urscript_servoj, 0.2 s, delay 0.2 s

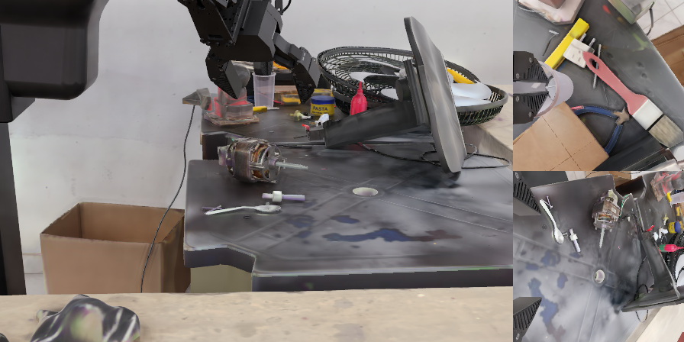R joints -34 -121 63 -131 -65 -4 37, 327 -295 232, 30 64 -71, 91 -42 0, 96. L joints -55 72 -55 -59 176 -40 76, 397 702 96, 3 2 -100, 58 81 3, 11. Camera 232 -1278 428, 7 95 -30, 100 -7 0
servoj([-0.5911, -2.1053, 1.0914, -2.2919, -1.1268, -0.0760, 0.6447]) # right
rq_move(29) # right
servoj([-0.9576, 1.2513, -0.9622, -1.0312, 3.0796, -0.7043, 1.3231]) # left
rq_move(230) # left

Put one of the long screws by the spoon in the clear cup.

rq_move(27) # right
servoj([-1.0544, 1.3271, -0.9613, -1.1563, 2.9852, -0.7713, 1.4811]) # left
rq_move(232) # left
